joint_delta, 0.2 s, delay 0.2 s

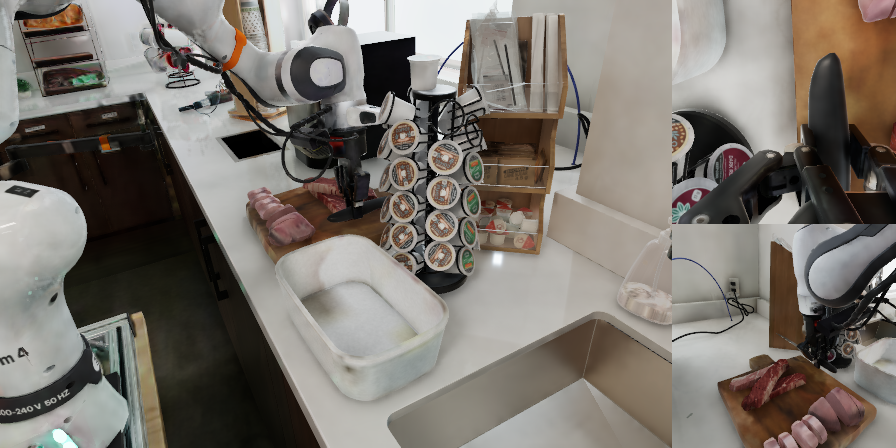R joints 58 25 -39 -113 6 125 20, 547 168 79, -7 -22 -97, 6 97 -23, 28. Camera 199 -550 512, 34 80 -50, 90 -43 -8

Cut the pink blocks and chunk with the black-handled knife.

R474529523506532507465472
